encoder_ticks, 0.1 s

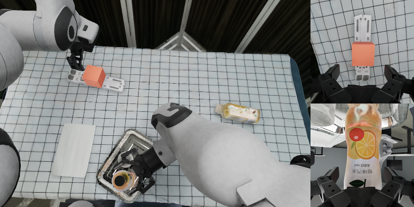R joints 58 14 -27 -155 83 98 -33, 156 96 117, -57 77 -27, -80 -60 0, 85. L joints 4 12 0 -118 0 130 58, 582 290 185, 0 0 -100, -99 15 0, 85. Camera 167 0 845, 36 1 -93, 8 -100 2
2703,2208,1740,288,2990,3164,1673,85,2089,2190,2049,707,2047,3531,2705,85

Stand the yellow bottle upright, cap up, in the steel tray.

2667,2177,1697,288,2903,3166,1696,85,2089,2190,2049,707,2047,3531,2705,85
